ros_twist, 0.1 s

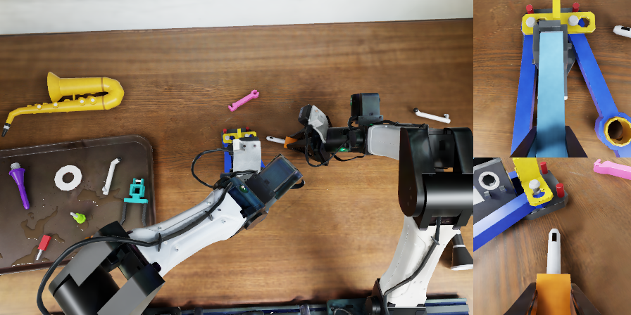R 395 -116 23, 22 84 -49, 93 -33 -16, 22. L 295 10 86, 58 5 -81, 5 -100 -2, 17. Camera 27 35 890, 36 -1 -93, -4 -100 0

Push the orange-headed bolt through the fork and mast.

right_twist: {linear: {x: -0.023, y: 0.026, z: 0.003}, angular: {x: 0.04, y: -0.03, z: 0.32}}
right_gripper: {position: 0.009}
left_twist: {linear: {x: 0.000, y: 0.000, z: 0.000}, angular: {x: 0.00, y: 0.00, z: 0.00}}
left_gripper: {position: 0.002}
